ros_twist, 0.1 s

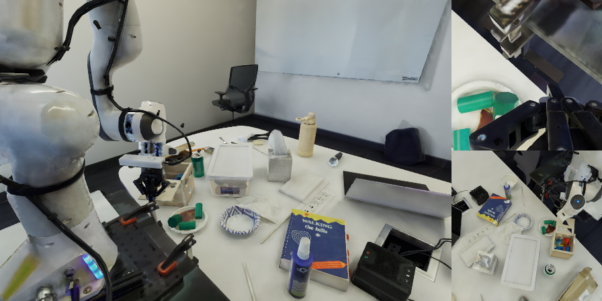R 236 163 131, -30 -20 -93, -60 80 2, 0. Camera -3 -463 626, 63 64 -44, 71 -71 -3

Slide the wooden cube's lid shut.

twist: {linear: {x: 0.118, y: 0.091, z: 0.001}, angular: {x: 0.00, y: 0.00, z: 0.00}}
gripper: {position: 0.000}
